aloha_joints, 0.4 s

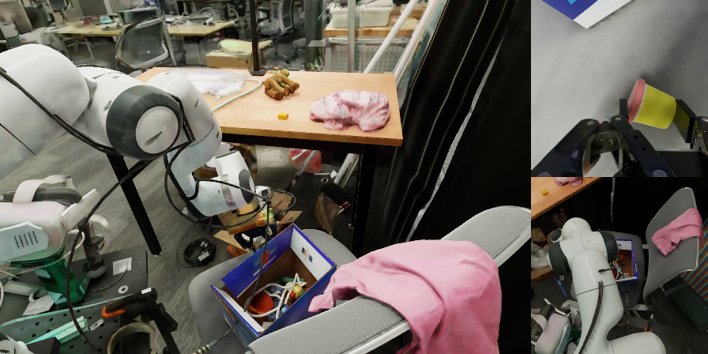R joints 35 72 5 -84 -45 147 -4, 503 368 -335, 18 -25 -95, -96 16 -22, 46. Camera 370 -303 424, 19 80 -57, 96 -28 -7
[0.604, 1.265, 0.092, -1.461, -0.794, 2.567, -0.066, 0.52]

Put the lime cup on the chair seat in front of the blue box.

[0.598, 1.258, 0.097, -1.472, -0.792, 2.568, -0.071, 0.68]
